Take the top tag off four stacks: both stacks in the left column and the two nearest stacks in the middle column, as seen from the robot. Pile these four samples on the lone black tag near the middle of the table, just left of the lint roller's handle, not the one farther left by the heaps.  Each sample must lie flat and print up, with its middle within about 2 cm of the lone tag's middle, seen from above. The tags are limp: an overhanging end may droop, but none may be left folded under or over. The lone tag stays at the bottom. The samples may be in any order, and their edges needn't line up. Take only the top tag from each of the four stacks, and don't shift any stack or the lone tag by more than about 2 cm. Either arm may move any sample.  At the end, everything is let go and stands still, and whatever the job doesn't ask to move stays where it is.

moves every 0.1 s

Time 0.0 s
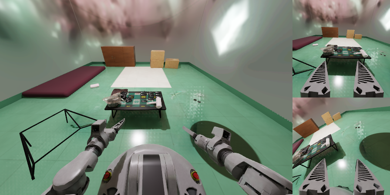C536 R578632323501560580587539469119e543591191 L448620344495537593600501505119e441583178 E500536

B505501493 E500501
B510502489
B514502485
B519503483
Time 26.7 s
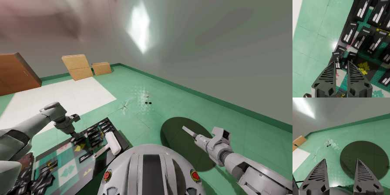C536 R575625323501560580587539469119e540584191 L343673341483599504591517461046e387550275 E500536

L493498514502497499500
L496500511
L498501509
L499502507501499499500
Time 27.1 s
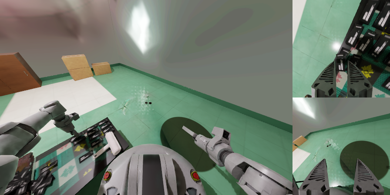C536 R575625323501560580587539469119e540584191 L340673344484599504592517464046e389549280 E500536

L499502506
L498502506501499500500
L497501506
L498501504
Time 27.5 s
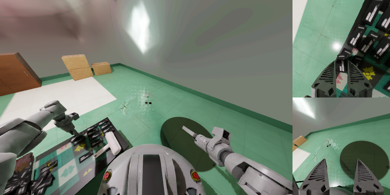C536 R575625323501560580587539469119e540584191 L339674346484599505592517466046e391549283 E500536

L500500503e503496507
L501500502
L500497504
L501498503
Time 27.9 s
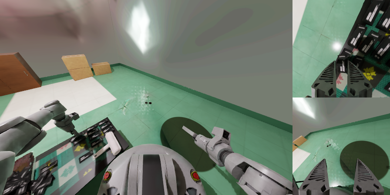C536 R575625323501560580587539469119e540584191 L339674346483598505592517465046e391547284 E500536

L502500502
hold
hold
hold
hold
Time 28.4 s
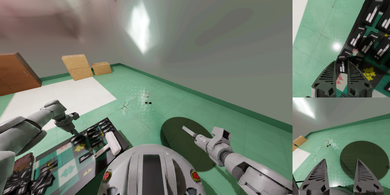C536 R575625323501560580587539469119e540584191 L339674346484599505592517465046e392547285 E500536

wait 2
L500502500
L500504500
L501505501
L501505501500501500500
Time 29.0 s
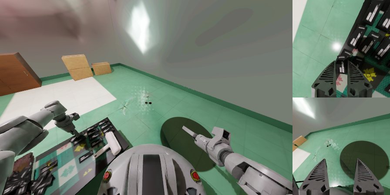C536 R575625323501560580587539469119e540584191 L340675346484599505592517465046e392548285 E500536

L501505501
L500505500
L500504500
L499503500
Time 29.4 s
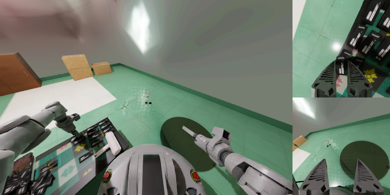C536 R575625323501560580587539469119e540584191 L340677346484599505592517465046e393548286 E500536

L499504500
L499504500
L500500500500500500500
hold
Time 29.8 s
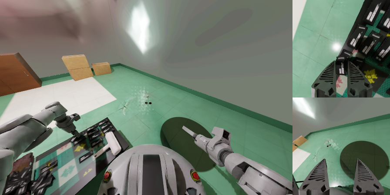C536 R575625323501560580587539469119e540584192 L340677347484599506592517465047e394548287 E500536

hold
L499501498
hold
hold
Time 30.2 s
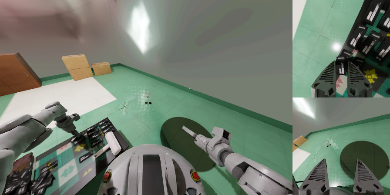C536 R575625323501560580587539469119e540584191 L340677347484599506592517465047e393548287 E500536

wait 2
L501497499
L501494499
L505493493499500498500
L508495489498500496500
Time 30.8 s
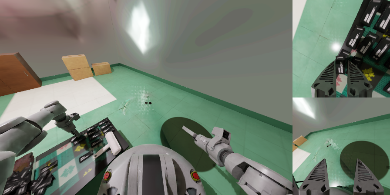C536 R575625323501560580587539469119e540584191 L341675346486599505592515465047e391548284 E500536

L508496487497500496500
L505498492498500497500
L504499494
L504498495499500498500
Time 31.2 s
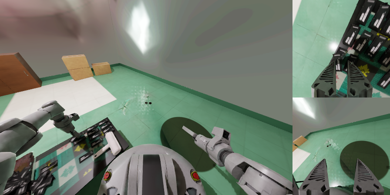C536 R575625323501560580587539469119e540584191 L344674343490599503593510465047e390547283 E500536

L504498493
L503498495499500498500
L504499495e498494501
L504499496499500498500
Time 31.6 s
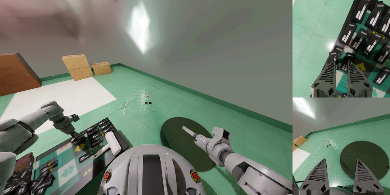C536 R575625323501560580587539469119e540584191 L346674340493600501593507464047e389546282 E500536

L499494499500500499500
L500496499
hold
hold
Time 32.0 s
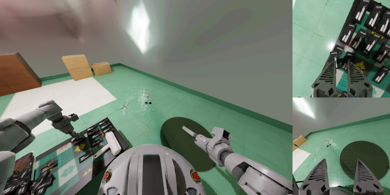C536 R575625323501560580587539469119e540584192 L346672340494600501593506464047e388545281 E500536

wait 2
B505502500
B509506500
B512509500
B511508500
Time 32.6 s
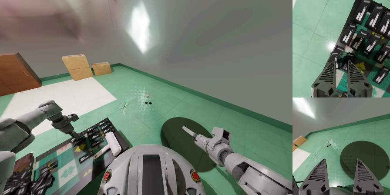C536 R577628325502560580586539469119e542587194 L349675343494600501593506464047e391548284 E500536

B508506500
B506503500
hold
hold
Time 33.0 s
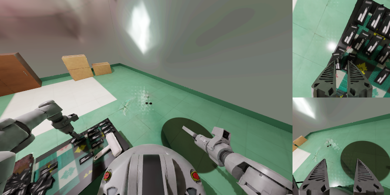C536 R578629324501560580587539469119e544589192 L349677340494600501593506464047e392549282 E500536

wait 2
L497501504501500499500
L494502507
L493501509502501500500
L497500509e502498504
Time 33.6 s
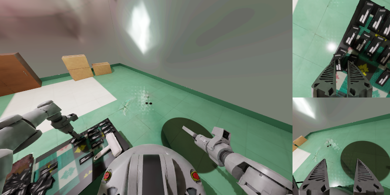C536 R578629324501560580587539469119e544589192 L348678342495600502594505465047e394549286 E500536

L496501505502501500500
L495501506
L493500506
L495500507502501501500
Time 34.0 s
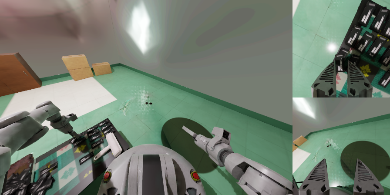C536 R578629324501560580587539469119e544589192 L346678343496600504593506465047e397549289 E500536

L497500508e505497508
L496501503e507497510
L495496507
L498498505
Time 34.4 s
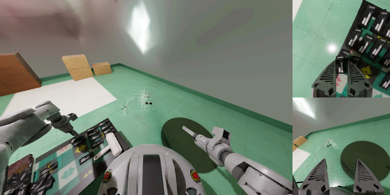C536 R578629324501560580587539469119e544589192 L346678344496600505594506465047e398548292 E500536

L497500501
L498500501
L498499501e498501497
L498500500e497501497
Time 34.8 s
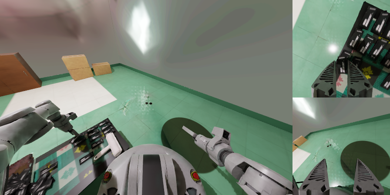C536 R578629324501560580587539469119e544589192 L345678345495600506593507465047e398548292 E500536

L503505496
hold
L499499502
hold
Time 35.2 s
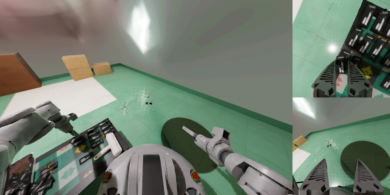C536 R578629324501560580587539469119e544589192 L346678345495600506593507464047e399548292 E500536

hold
hold
hold
hold
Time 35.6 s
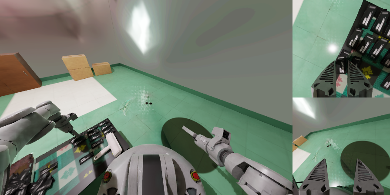C536 R578629324501560580587539469119e544589192 L345678345495600506593507464047e399548292 E500536

hold
L500502499
L500504499
L499504499
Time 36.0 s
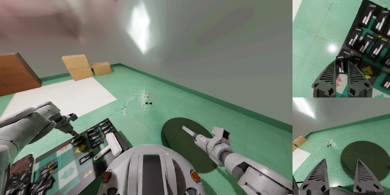C536 R578629324501560580587539469119e544589192 L346679344495600505593506464047e399549292 E500536

L498504500500499500500
L499505501
L500504502
L500503502
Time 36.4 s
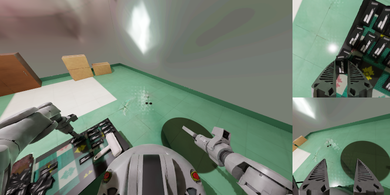C536 R578629324501560580587539469119e544589192 L345681344494600506593507465047e400549293 E500536

L500503502
L500504501
L500504501
L500503501
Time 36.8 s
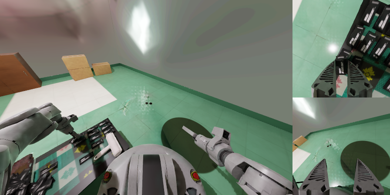C536 R578629324501560580587539469119e544589192 L345682344494600506593508465047e400550293 E500536

L499503502
L499502502
L500502501
hold
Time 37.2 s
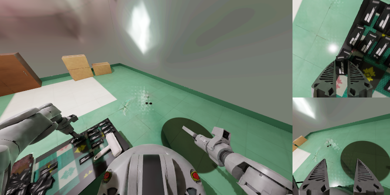C536 R578629324501560580587539469119e544589192 L345682344494600506593508465047e400550293 E500536

hold
hold
hold
L500500500500500500480
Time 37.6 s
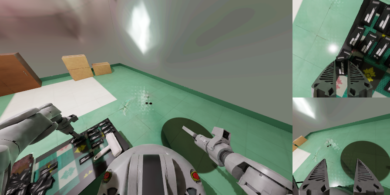C536 R578629324501560580587539469119e544589192 L345682344494600506593508465047e400550293 E500536

L500500500500500500480
L500500500500500500490
L500500500500500500495
L500500500500500500495
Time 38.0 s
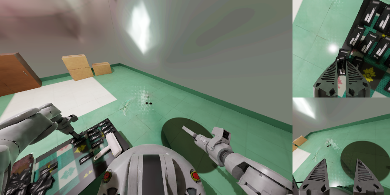C536 R578629324501560580587539469119e544589192 L345682344494600506593508465032e400550293 E500536

L500500500500500500495
L500500500500500500505
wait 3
L500494500
L500488500
L499490500
L499495500e489501486
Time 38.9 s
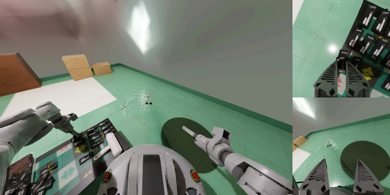C536 R578629324501560580587539469119e544589192 L346680345495600507593507465032e398549291 E500536

L499500496
L494498494e501501501
L497499498e506504506
L499497503e506504505
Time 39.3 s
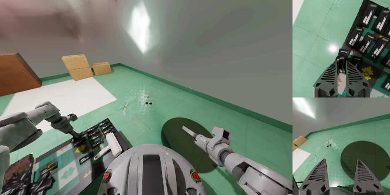C536 R578629324501560580587539469119e544589192 L346679344494600507593508465032e395548288 E500536

Le506506505
L499500498e506506505
Le506506505
Le506506506
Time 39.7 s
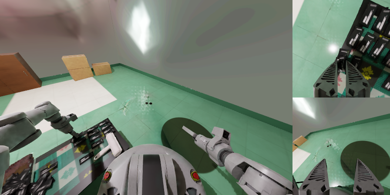C536 R578629324501560580587539469119e544589192 L345679344494600506593508465032e395547288 E500536

Le507507506
L500488501498500503500
L500477500496500505500
L506479486498503506500
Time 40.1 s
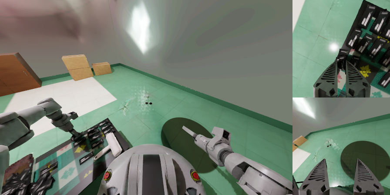C536 R578629324501560580587539469119e544589192 L346674345490599505593511464032e392544283 E500536

L515485476500506505500
L518491461499508505500e473480446
L517498456498510504500
L518504456497512502500
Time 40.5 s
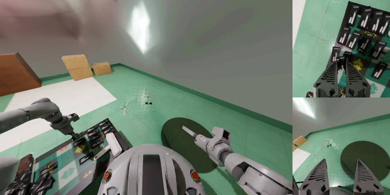C536 R578629324501560580587539469119e544589192 L353669337486599508589516456032e384538268 E500536

L518505461498512501500
L519503466499512501500
L522512452496513501500
L525518442494514500500e498504460
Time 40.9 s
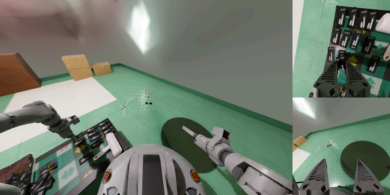C536 R578629324501560580587539469119e544589192 L360666332486598513581519445032e382533256 E500536

L531519436494516500500e496506454
L535519431493517499500e494512447
L528518437493513499500e495513454
L525517437493512499500e495513454
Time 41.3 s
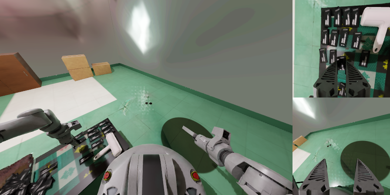C536 R578629324501560580587539469119e544589192 L367667324487598514573519434032e381536245 E500536

L525520437493511499500
L528517448495511498500
L527513458497511498500
L526513467498506498500
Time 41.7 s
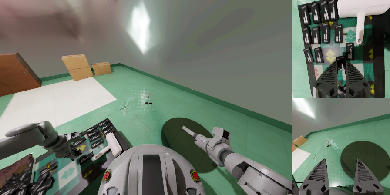C536 R578629324501560580587539469119e544589192 L377671305490599511561515422032e380539231 E500536

L525514473498502499500
L519511490498500499500e501512500
L515510502497500498500e501512512
L514504517
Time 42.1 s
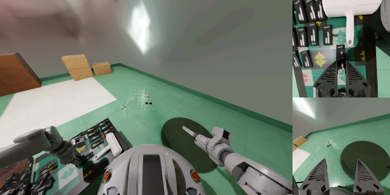C536 R578629324501560580587539469119e544589192 L385676300492599508561511421032e380542231 E500536

L512501518499500499500
L508500513
L505501512e501509509
L506504507499500499500e502513506
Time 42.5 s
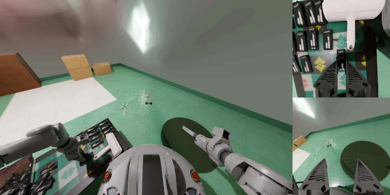C536 R578629324501560580587539469119e544589192 L388677303493600506560509421032e380543236 E500536

L507503510
L504502510
L503502506
L502503504
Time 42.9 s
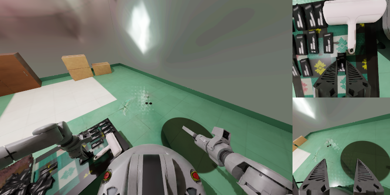C536 R578629324501560580587539469119e544589192 L390679306494600506560509421032e381547238 E500536

L503504502e502511501
L503504502e502513500
L505505502
L503503502
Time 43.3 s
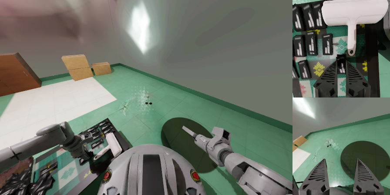C536 R578629324501560580587539469119e544589192 L392680307494600506561508421032e381550238 E500536

hold
hold
L499502498
L499502498
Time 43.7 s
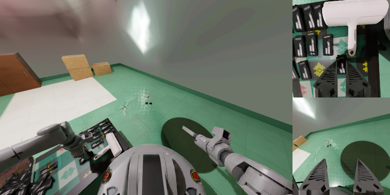C536 R578629324501560580587539469119e544589192 L392680308494600506561509421032e381550239 E500536

hold
hold
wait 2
L500500499499500499517
L500500500499500499517
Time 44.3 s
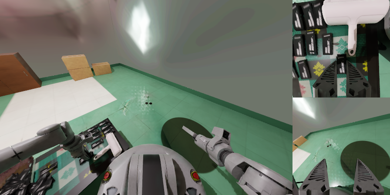C536 R578629324501560580587539469119e544589192 L391680307494600505561508421036e381550239 E500536

L501500501500500500511
L502500501
hold
hold
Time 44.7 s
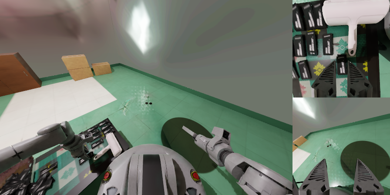C536 R578629324501560580587539469119e544589192 L391680307494600505561508421046e381550239 E500536

hold
L501498499
L500496499
L505483513501500501500
L510472525502501502500
